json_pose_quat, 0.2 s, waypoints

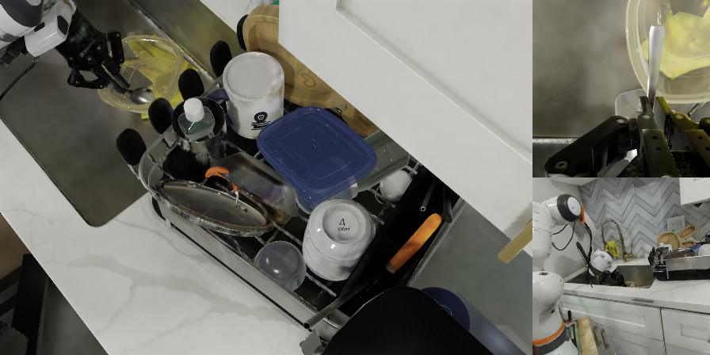R 465 359 -115, 43 -19 -88, 61 78 13, 11. Camera 692 -313 780, 3 46 -89, 100 -7 0
{"arm": {"position": [0.465, 0.359, -0.115], "rotation": [0.240, 0.328, 0.914, -0.018], "gripper": 0.011}}

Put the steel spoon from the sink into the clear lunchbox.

{"arm": {"position": [0.539, 0.319, -0.102], "rotation": [0.304, 0.274, 0.910, -0.061], "gripper": 0.000}}
